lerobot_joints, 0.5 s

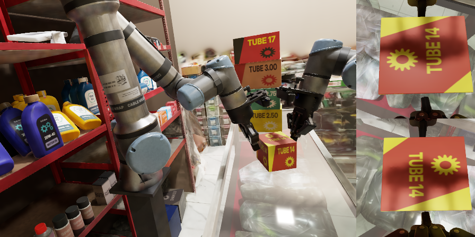R joints -20 -77 -151 -28 102 -39, 186 -109 75, -11 31 -94, 94 34 0, 0. L joints -135 -83 -148 -22 82 23, 140 10 72, 11 -30 -95, -94 -35 0, 0. Camera -561 1 405, 89 35 -28, 32 -94 -15
{"right_j1.pos": -20.5, "right_j2.pos": -76.7, "right_j3.pos": -151.2, "right_j4.pos": -27.6, "right_j5.pos": 102.5, "right_j6.pos": -39.5, "right_grip.pos": 0, "left_j1.pos": -135.1, "left_j2.pos": -82.7, "left_j3.pos": -148.5, "left_j4.pos": -21.6, "left_j5.pos": 82.4, "left_j6.pos": 23.2, "left_grip.pos": 0}

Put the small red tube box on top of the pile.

{"right_j1.pos": -19.4, "right_j2.pos": -77.1, "right_j3.pos": -150.9, "right_j4.pos": -27.3, "right_j5.pos": 102.2, "right_j6.pos": -38.5, "right_grip.pos": 0, "left_j1.pos": -135.8, "left_j2.pos": -83.7, "left_j3.pos": -147.4, "left_j4.pos": -21.3, "left_j5.pos": 82.6, "left_j6.pos": 22.5, "left_grip.pos": 0}
